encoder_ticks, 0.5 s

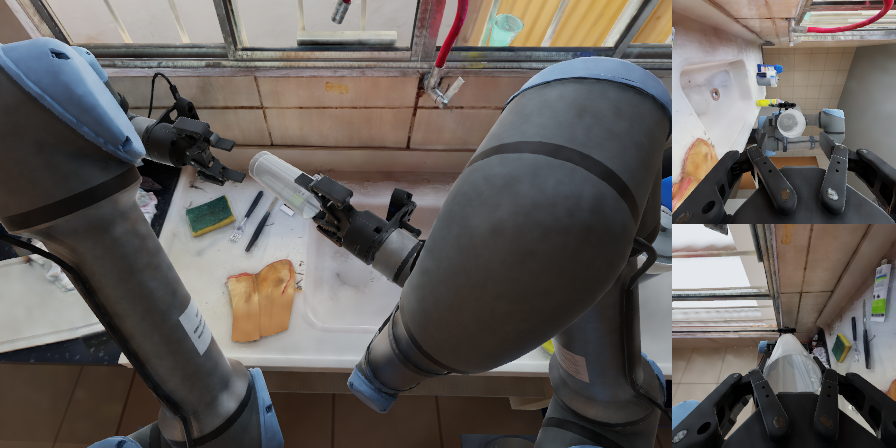R joints -34 -124 -140 85 86 89, 428 81 339, 62 79 0, 0 0 -100, 68. L joints -60 -125 -84 -151 48 89, 492 203 339, -31 -95 1, 1 1 100, 79. Camera 44 16 846, 53 1 -85, 2 -100 0
1657,633,450,3016,3029,3060,68,1364,624,1094,325,2590,3061,79

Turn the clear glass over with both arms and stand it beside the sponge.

1657,634,450,3016,3029,3060,28,1311,672,1011,362,2539,3062,80
